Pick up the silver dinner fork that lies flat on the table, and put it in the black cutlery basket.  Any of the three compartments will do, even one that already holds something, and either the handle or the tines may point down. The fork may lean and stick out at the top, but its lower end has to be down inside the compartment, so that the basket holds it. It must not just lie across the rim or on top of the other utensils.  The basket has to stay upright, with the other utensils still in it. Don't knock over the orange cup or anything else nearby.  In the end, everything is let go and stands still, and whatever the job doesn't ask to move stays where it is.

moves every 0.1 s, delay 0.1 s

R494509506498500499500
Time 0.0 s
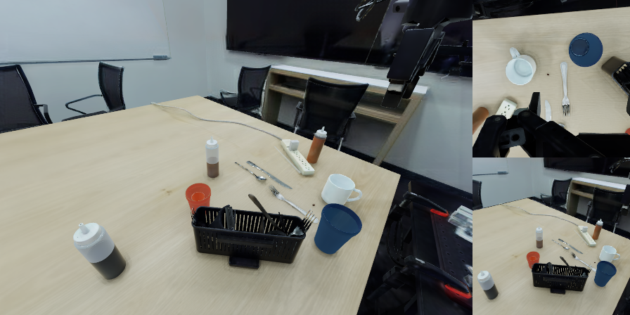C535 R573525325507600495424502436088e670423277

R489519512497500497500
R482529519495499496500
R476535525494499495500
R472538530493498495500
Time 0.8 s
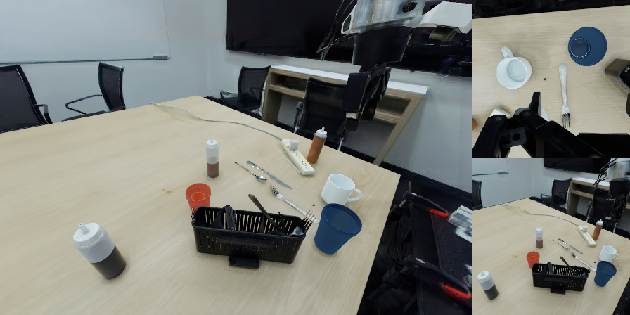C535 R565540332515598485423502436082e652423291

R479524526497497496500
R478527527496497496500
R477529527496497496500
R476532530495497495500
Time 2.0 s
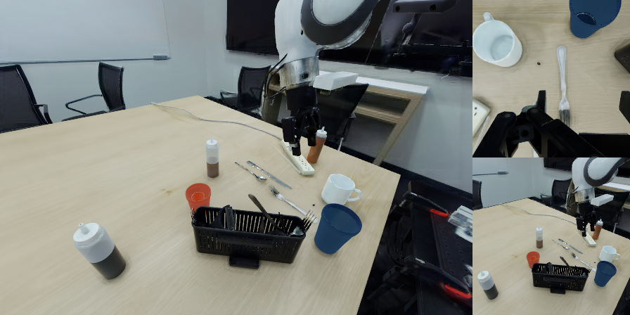C535 R550566348526592472425501434077e621440316

R485525522495497495500
R484530523495497495495
R484532523494497494495
R483535525494497494500
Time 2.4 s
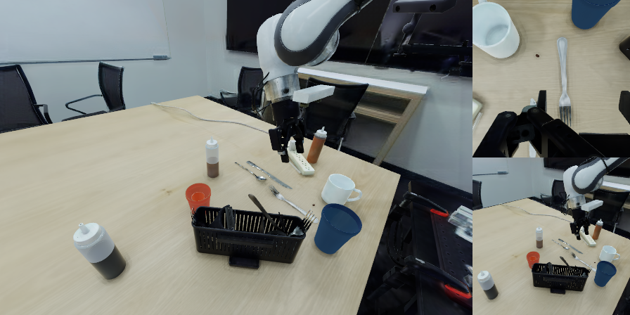C535 R545576352530589467426500433072e613451323

R486527521495497495500
R488532519495497495500
R490536517495497495500
R491538516495497494500
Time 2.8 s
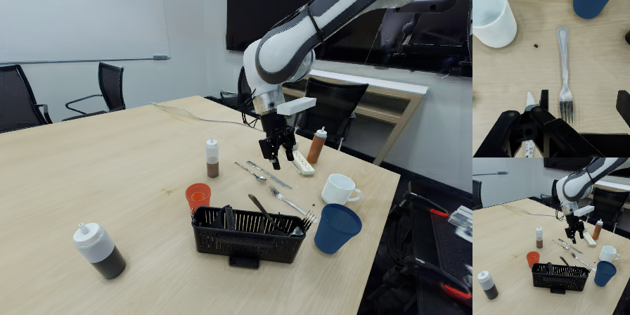C535 R542586356534586462426500432072e606463329

R493531515496497495500
R497528510497498496495
R501523507497498497495
R503518504498498497500
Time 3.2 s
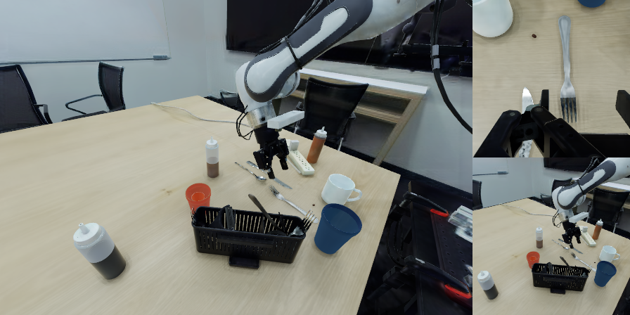C535 R541596357538583459427500432067e602473332

R504515503498497498500
R504511503499497498500
R504509503499497498500
R504507503
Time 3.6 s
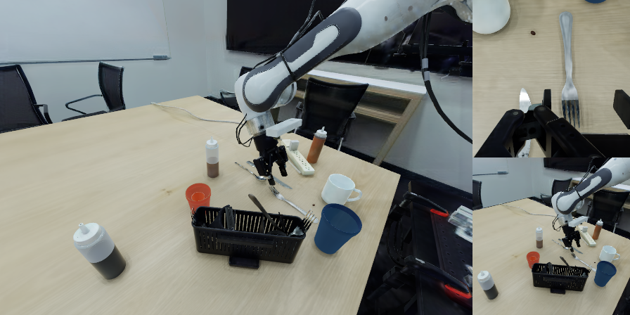C535 R542601356539582458427499432067e601477333

R503507503
R503507503
R503507503499498499500
R502505504
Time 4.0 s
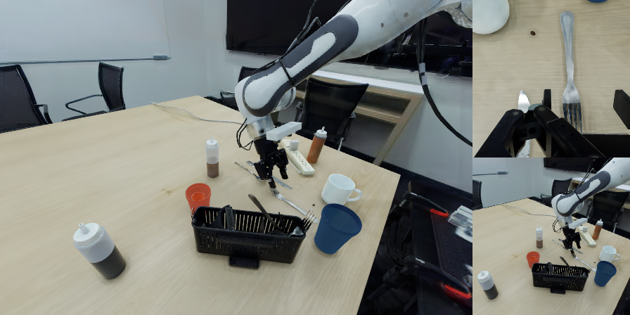C535 R543603355540581457427499432067e600479334

R501503505
R500501505
R500499506
R501499505
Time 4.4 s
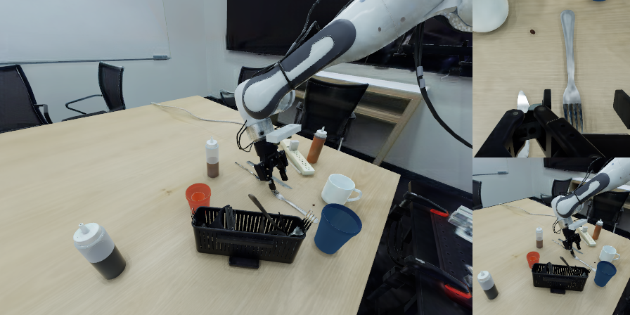C535 R543604356540581457428499431067e600480334

R502499504
R502500502
R502500501
hold
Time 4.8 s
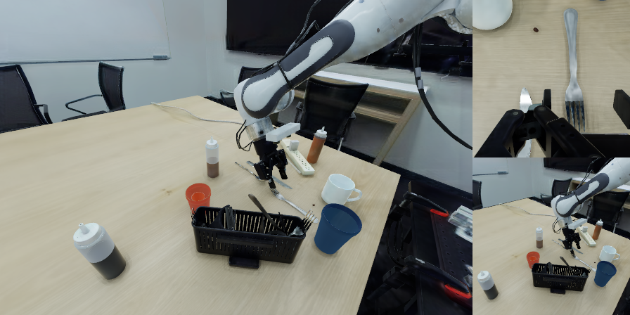C535 R543604356541581457428499430067e600481334

hold
hold
hold
R500508500500500500479
R499516500500500500479
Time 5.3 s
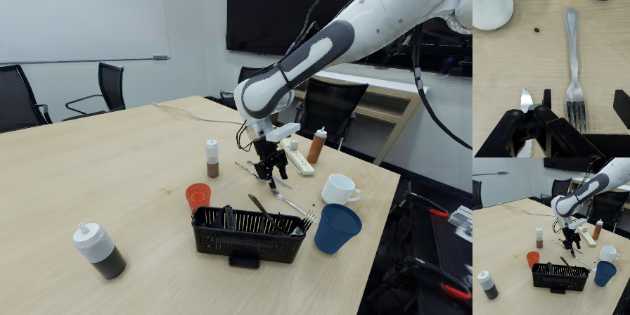C535 R543604356541581457428499430064e600481334

R499517500500500500483
R498520500501500500493
R497519501
R496517502
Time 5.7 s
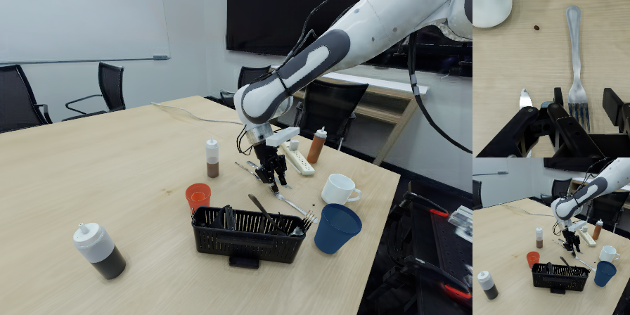C535 R544609356542580456428500430047e599484335

R495515502
R494514503
R494513503
R494514502
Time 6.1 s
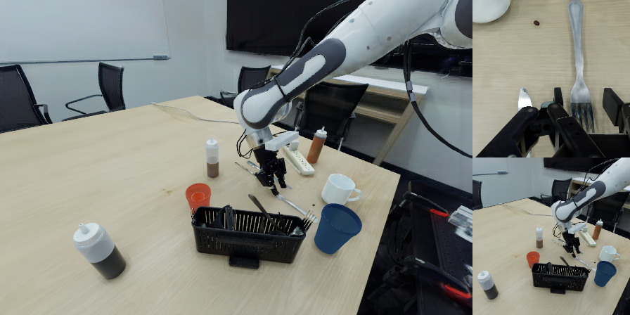C535 R544612356542579456428500430047e599487335

R494513502
R494511502
R494508502
R494506502
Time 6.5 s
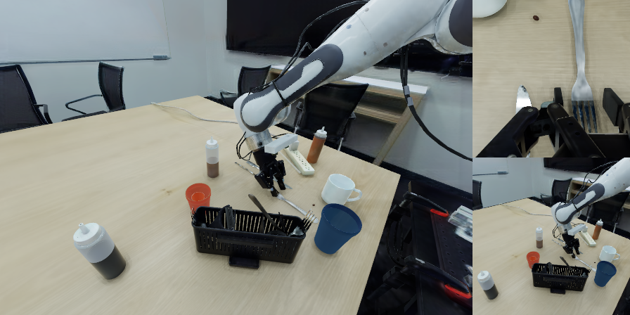C535 R544614356542579456428500430047e599489335

R494504502
R495504501
R496504501
R498503500
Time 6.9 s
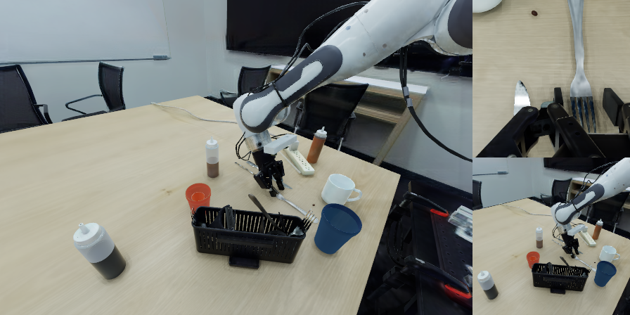C535 R543615357541580457428500430047e598489335

hold
hold
hold
hold
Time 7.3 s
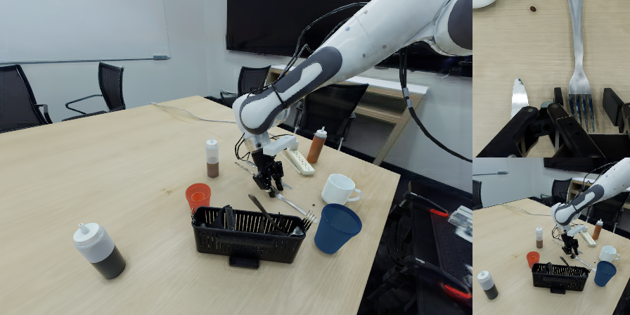C535 R543615357541581458428500430047e598489335

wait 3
R501499499500500500460
R501499499500500500460
R501499499500500500460
R501499499500500500467
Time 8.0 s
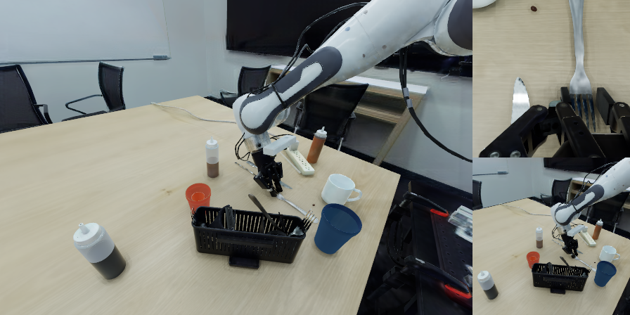C535 R543615357541581458428500430025e598489335

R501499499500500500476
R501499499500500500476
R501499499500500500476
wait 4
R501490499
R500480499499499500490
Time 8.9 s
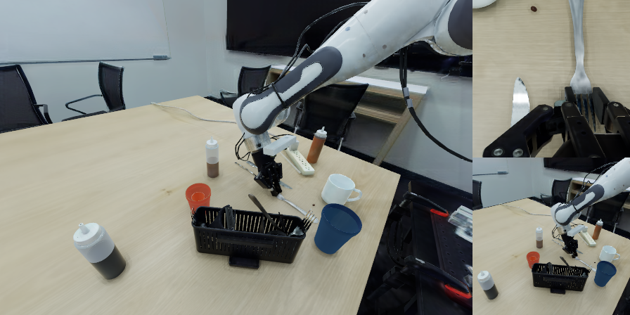C535 R543615357541581458429500430025e598488334

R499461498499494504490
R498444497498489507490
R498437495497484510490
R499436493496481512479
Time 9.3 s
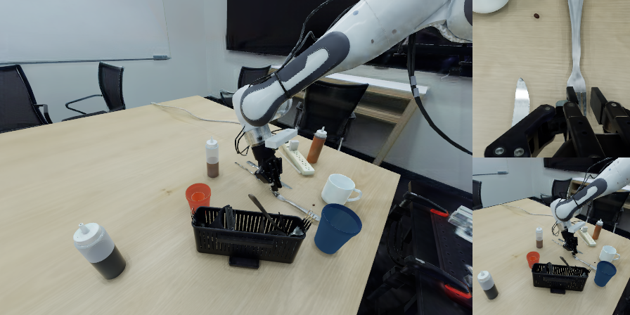C535 R541604357540583461434496425013e600480333

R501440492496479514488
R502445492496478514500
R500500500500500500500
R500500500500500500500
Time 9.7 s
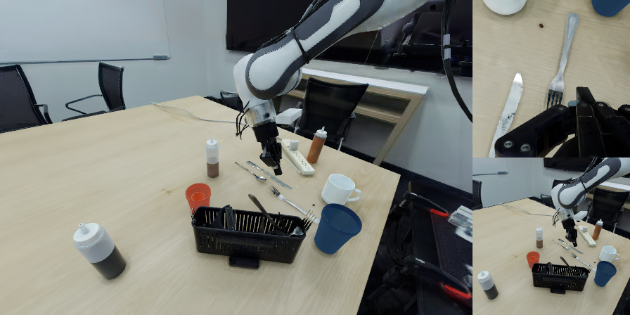C535 R540589355537586466449488415001e604468330

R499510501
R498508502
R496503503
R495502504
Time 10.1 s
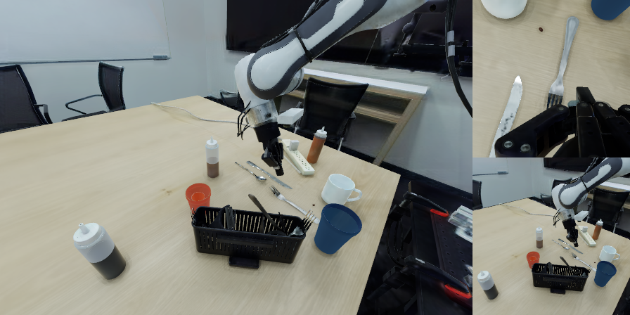C535 R540591354538586465448489415001e604467330

R495502504
R498516505500505497540
R501531507501511493540
R501532507501511493540
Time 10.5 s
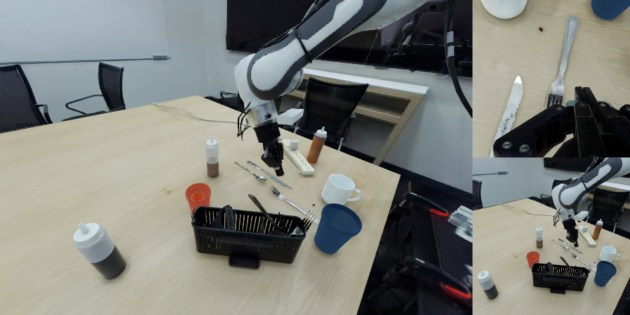C535 R541593355538585465446490417014e603469331

R501539507501514492533
R499539506501515491523
R496534505501514492513
R494530503500512494500
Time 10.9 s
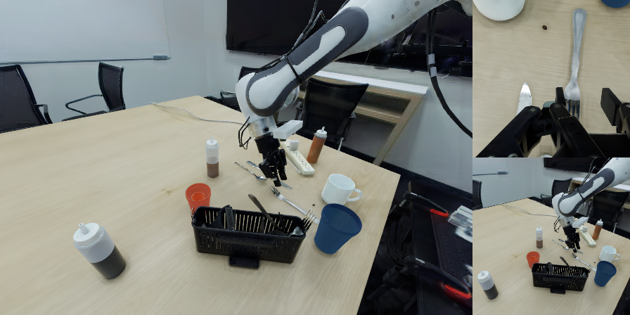C535 R544604357541583462436496423047e601477333

R493525501499509495500
R492520499499507496500
R492515498498506497500
R493512497498506497500
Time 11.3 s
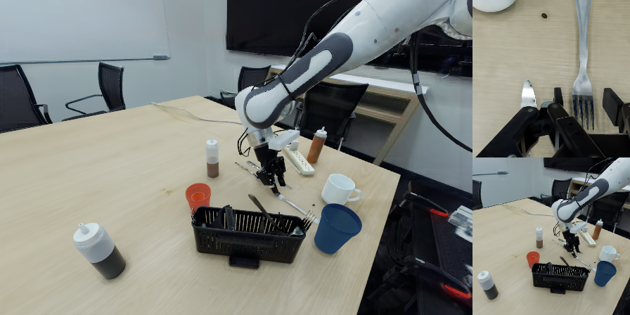C535 R544612357541582461433499426047e600483335

R494509497498505497500
R494507497498505497500
R494507497498505498500
R494507497498504498500
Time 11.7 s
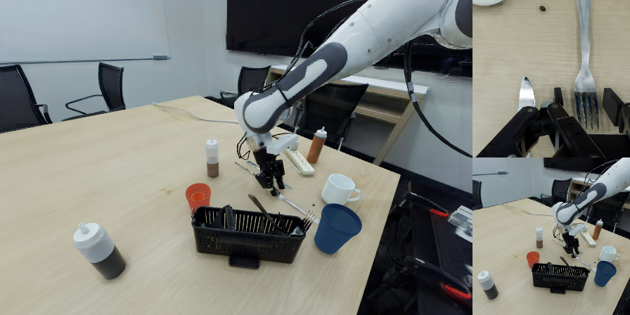C535 R544615358541582460431499427047e599487335

R495507496498504498500
R494505496498504498500
R494503496499504498500
R494502496499503498500
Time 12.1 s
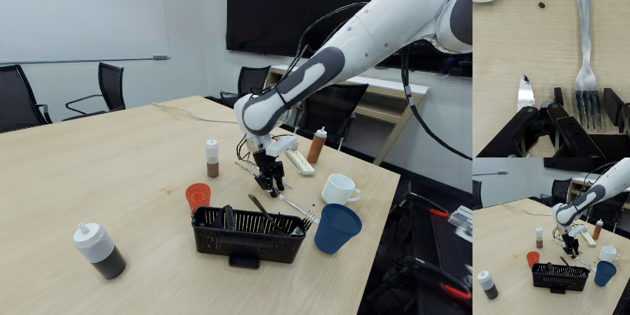C535 R544616358541582460431500428047e599488335

R494502496499503499500
R495502497498503499500
R495502497498503499500
R496502497498503499500
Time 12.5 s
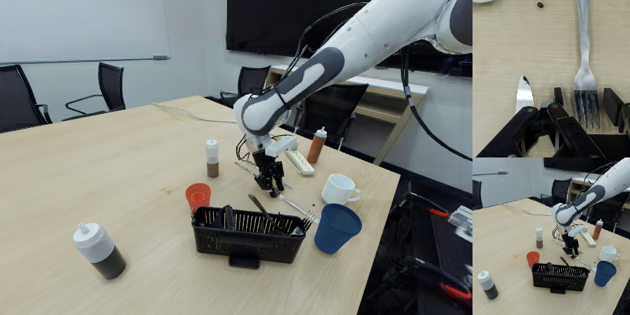C535 R544616357541581459430500428047e598489335

R496502497
R497502498
R498503498
R499503498
